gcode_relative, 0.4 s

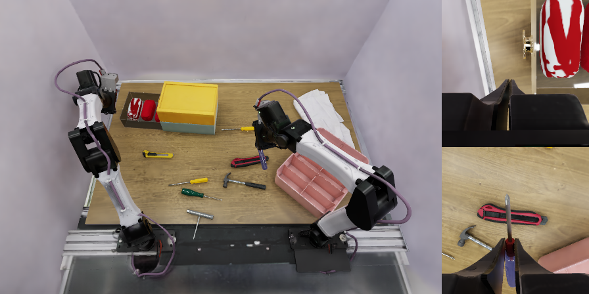R 312 -103 158, 55 25 -80, 30 -95 -9, 12. L 528 492 89, 62 -2 -78, -14 -99 -8, 0. Camera -165 43 961, 50 -1 -87, -1 -100 0

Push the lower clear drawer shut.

T1 G91 G1 X-12.2 Y-43.7 Z29.4 A3.3 B-9.5 C9.4 S0.0
T2 G91 G1 X-2.0 Y-1.2 Z-5.2 A0.1 B0.3 C0.1 S0.0
